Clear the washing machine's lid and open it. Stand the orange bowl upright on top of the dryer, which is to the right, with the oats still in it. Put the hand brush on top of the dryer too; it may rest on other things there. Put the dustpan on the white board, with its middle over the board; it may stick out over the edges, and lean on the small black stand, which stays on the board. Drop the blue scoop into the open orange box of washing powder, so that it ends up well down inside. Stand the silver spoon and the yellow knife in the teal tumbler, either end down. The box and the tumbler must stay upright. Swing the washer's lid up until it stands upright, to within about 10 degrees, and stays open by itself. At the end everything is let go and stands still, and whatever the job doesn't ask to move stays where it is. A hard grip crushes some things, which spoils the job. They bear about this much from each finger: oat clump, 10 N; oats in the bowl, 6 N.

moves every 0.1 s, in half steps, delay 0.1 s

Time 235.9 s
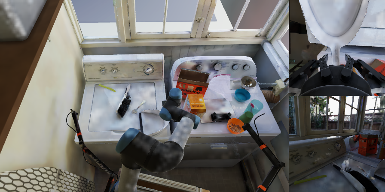C554 R551793414509600501492499600060

R500504496
hold
hold
hold
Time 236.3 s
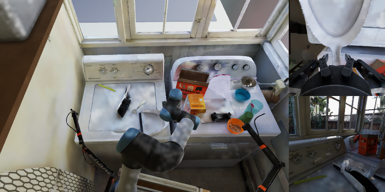C554 R551793413509600501492500600060

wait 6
R501496502
R501496502
R501496502
hold
hold
hold
R500498500500500500460
R500500500500500500460
R500500500500500500460
hold
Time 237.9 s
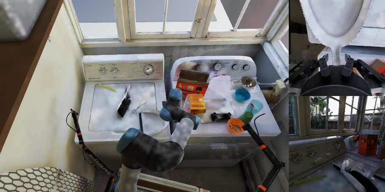C554 R551793413509600501492500600052

R500500500500500500460
R500500500500500500469
R500500500500500500476
R500500500500500500476
